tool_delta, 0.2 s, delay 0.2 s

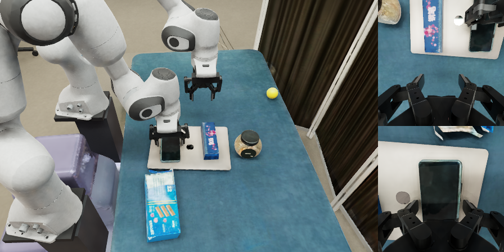R -71 819 652, 1 100 0, -100 1 -4, 85. L 50 703 785, 0 100 0, -100 0 -5, 66. Camera 847, 0 74 67, 100 0 0

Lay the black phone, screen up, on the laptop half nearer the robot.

R500500457500500500499 L500500500500500500500
